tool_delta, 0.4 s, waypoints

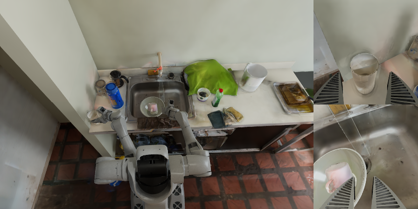R 47 1350 858, -17 76 62, 97 25 -4, 43. L -513 1208 706, -73 57 38, 46 0 89, 113. Camera 1342, -2 83 56, 100 2 0

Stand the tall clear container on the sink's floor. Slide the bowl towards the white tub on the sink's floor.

R502500563500500500501 L502497563507501495502
